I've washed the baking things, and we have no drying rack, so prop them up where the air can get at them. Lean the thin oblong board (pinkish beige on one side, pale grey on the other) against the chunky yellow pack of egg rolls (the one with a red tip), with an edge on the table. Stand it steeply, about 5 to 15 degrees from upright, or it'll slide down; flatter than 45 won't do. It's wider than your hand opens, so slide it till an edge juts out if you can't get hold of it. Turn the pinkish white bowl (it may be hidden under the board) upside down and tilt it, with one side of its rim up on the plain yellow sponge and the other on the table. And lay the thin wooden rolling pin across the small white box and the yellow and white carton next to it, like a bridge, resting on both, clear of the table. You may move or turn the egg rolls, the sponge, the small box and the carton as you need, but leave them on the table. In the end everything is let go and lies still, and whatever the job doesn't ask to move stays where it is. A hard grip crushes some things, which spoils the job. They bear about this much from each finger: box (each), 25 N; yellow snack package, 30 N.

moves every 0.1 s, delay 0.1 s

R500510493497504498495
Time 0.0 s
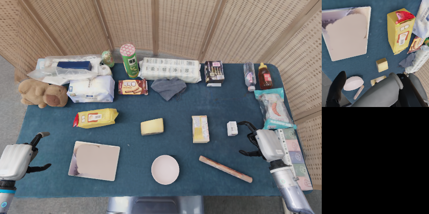C569 R578666281427565520491462592097e611590201 L401661270554578533498462592099e377582198

R499520487493508497495
R494535475488514496486
R493545468485519494488
R488548464484521496484
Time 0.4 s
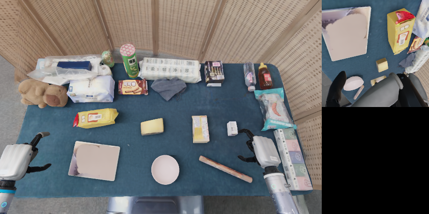C569 R580680272440576523507477597082e610598199 L401661270554578533498462592099e377582198

R489545466485521496489
R491542469486520495485
R494540473487519494490
R497528482491514496493
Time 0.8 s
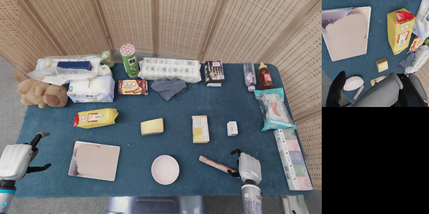C569 R576700258453586519534497594060e606617199 L401661270554578533498462592099e377582198

R500517491495509497500
R502506497498504497500
hold
hold
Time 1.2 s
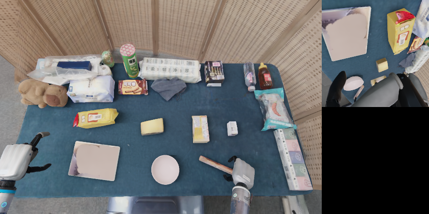C569 R576704255458589519541501591057e601626200 L401661270554578533498462592099e377582198

hold
hold
R500507501
R500515501
R500520499
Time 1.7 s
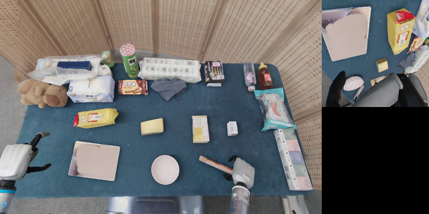C569 R576706256457588519541500591057e600627200 L401661270554578533498462592099e377582198

R501522498
R502517498
R502512498
R501506499500500500460
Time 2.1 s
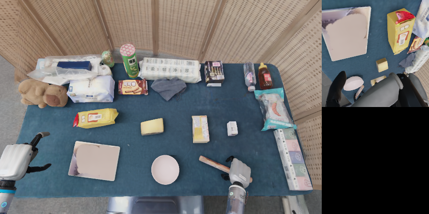C569 R576713256458588519541500591057e599630200 L401661270554578533498462592099e377582198

R500503498500500501460
R500501499500500500475
R500501499499500500482
R500501499499500500482
